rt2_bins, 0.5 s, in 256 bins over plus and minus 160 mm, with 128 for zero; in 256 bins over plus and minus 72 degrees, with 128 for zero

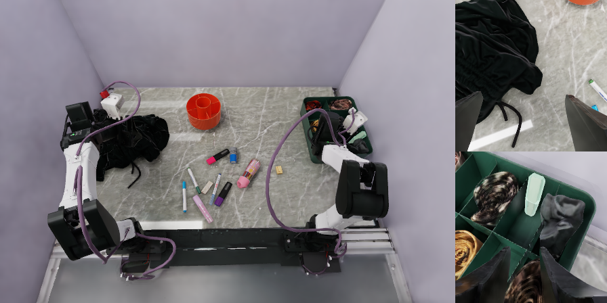R 365 -460 139, 47 -82 -32, -86 -50 1, 33. L 332 335 217, 73 -33 -60, -32 -94 12, 86. Camera -175 11 956, 50 -2 -86, -1 -100 2

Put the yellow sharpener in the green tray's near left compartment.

0 91 224 116 145 141 185 158 128 128 128 128 128 128 0
